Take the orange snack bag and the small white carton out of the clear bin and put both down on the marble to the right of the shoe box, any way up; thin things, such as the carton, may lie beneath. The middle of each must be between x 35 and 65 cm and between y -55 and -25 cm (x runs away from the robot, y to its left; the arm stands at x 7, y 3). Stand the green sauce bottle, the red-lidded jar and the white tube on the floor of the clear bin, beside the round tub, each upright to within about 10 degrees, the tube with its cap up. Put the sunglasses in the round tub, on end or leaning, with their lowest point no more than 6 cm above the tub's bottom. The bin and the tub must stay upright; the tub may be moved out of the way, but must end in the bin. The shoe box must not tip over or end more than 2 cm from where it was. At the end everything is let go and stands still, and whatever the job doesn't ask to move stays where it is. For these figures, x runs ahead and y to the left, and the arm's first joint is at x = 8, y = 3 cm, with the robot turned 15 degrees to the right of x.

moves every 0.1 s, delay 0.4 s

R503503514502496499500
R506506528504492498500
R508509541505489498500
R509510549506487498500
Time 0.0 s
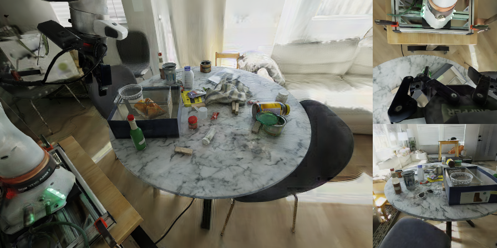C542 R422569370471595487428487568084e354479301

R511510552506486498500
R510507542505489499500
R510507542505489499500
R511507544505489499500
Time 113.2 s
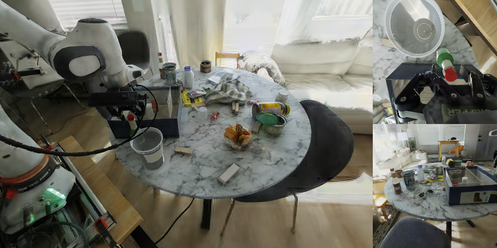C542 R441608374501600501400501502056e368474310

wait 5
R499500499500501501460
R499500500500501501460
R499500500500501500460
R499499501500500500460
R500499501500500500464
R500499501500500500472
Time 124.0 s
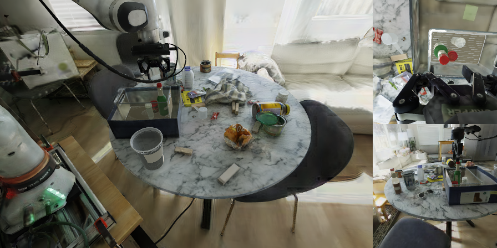C542 R459596436499600500400499497064e392479351

R496523533494494495500
R496523533494495495500
R494523535494494495500
R492524539493493495500
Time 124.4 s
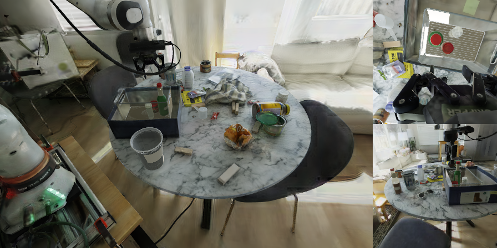C542 R452598446502600495401501485064e392482357

R494520533494495496500
R493522535494494495500
R493524537494493495500
R491526541494492495500
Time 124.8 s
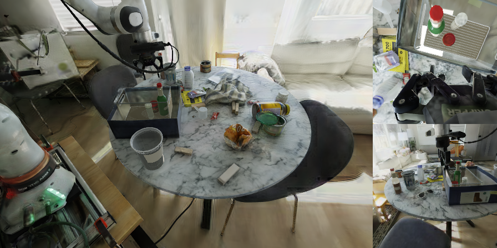C542 R448604455504600491403502477064e394487366

R494522534495494495500
R494523535494494495500
R494524537494493495500
R491526542493491495500
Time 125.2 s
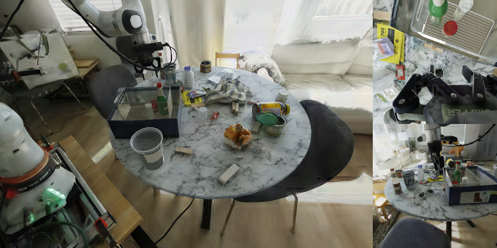C542 R444609464506599487405502469064e395493374

R494522535495493496500
R494524536495492496500
R496523535495492496500
R496522534495492496500
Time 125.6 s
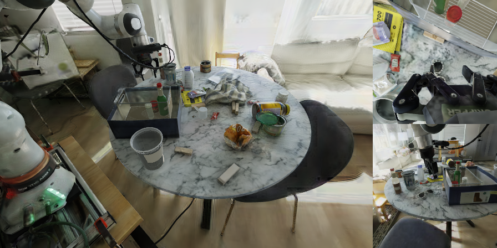C542 R440614473508598483407501462064e396500382

R496521532495493496500
R497519528496494495500
R499516524497494495500
R500514521497495496500
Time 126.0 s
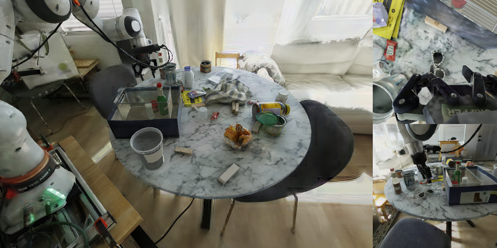C542 R436619482510597479410499456064e395510390

R500512518498496496500
R500511516498496496500
R500512515498496496500
R500512514498496496500
